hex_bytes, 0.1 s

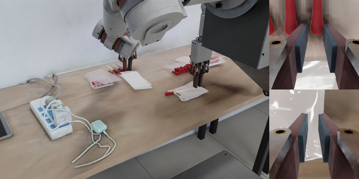R 258 540 970, -1 100 -1, 86 1 51, 12. L -38 552 1147, -5 100 7, 85 0 52, 18. Camera 569, 0 50 86, 100 1 0

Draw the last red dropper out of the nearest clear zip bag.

800800800800800800D7D8008047F8800800800BED
